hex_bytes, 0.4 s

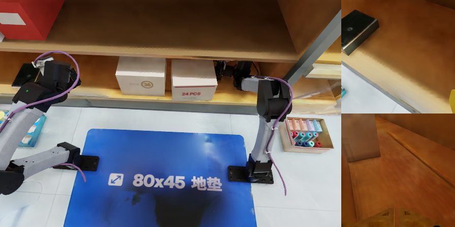R 200 751 681, -92 10 37, 38 5 93, 0. L -433 615 483, -44 51 74, 86 1 51, 92. Camera 914, 2 88 47, 100 -2 0

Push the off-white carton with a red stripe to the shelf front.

8398AC68A7927B07E6FFF800800800800800800002
